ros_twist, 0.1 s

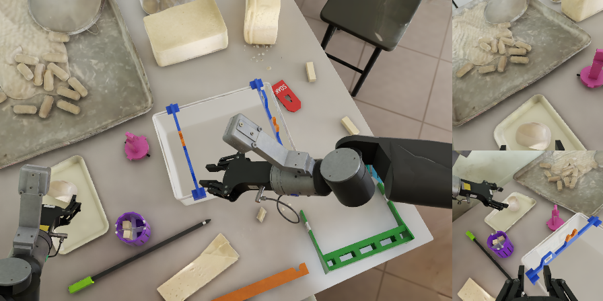R 398 -31 187, 45 68 -58, 72 -66 -21, 25. L 501 273 81, 68 -15 -72, -43 -88 -22, 70. Camera 181 27 968, 30 -12 -94, -38 -93 0

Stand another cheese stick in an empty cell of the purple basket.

right_twist: {linear: {x: 0.020, y: -0.141, z: 0.003}, angular: {x: -0.17, y: 0.31, z: -0.15}}
right_gripper: {position: 0.027}
left_twist: {linear: {x: 0.000, y: 0.000, z: 0.000}, angular: {x: 0.00, y: 0.00, z: 0.00}}
left_gripper: {position: 0.070}
